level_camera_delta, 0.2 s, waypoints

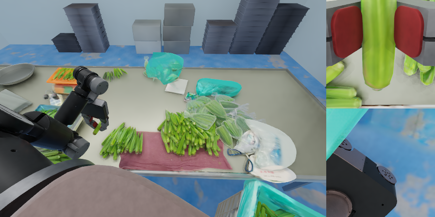R 559 796 -238, 0 100 0, 13 0 -99, 106. L -396 718 488, -20 98 7, 95 21 -23, 19. Base. Head 30 48. Camera 862, -1 74 67, 100 1 0

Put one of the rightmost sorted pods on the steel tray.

R500500500500500500499 L447492512501503505499 B500500500 E500500
